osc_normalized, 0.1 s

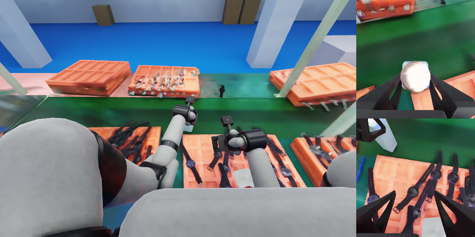R 449 -143 123, 54 8 -83, 15 -99 0, 89. L 628 6 102, 61 -19 -77, -30 -95 0, 53. Base. Camera 64 58 683, 70 1 -72, 0 -100 -2

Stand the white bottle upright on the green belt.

[0.000, 0.000, 0.000, 0.000, 0.000, 0.000, -0.98, 0.003, -0.005, -0.004, -0.003, -0.005, -0.005, 0.08, 0.000, 0.000, 0.000]
